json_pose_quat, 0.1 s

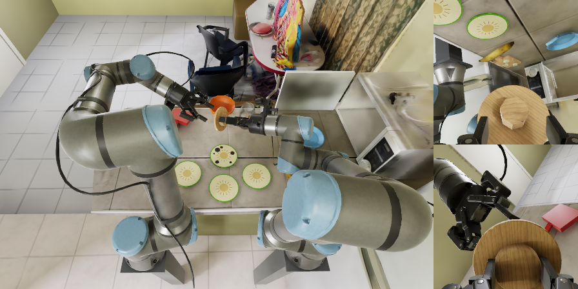R 418 -1 290, 43 83 -34, 51 -54 -67, 49. L 449 65 294, -31 -86 -42, 90 -40 16, 62. Camera -191 47 997, 57 -2 -82, -1 -100 1
{"right": {"position": [0.418, -0.001, 0.290], "rotation": [0.463, -0.810, -0.123, -0.337], "gripper": 0.049}, "left": {"position": [0.449, 0.065, 0.294], "rotation": [0.348, 0.728, 0.422, -0.413], "gripper": 0.062}}

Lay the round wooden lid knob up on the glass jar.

{"right": {"rotation": [0.463, -0.810, -0.123, -0.338], "gripper": 0.009}, "left": {"position": [0.447, 0.062, 0.292], "rotation": [0.342, 0.727, 0.422, -0.419], "gripper": 0.048}}
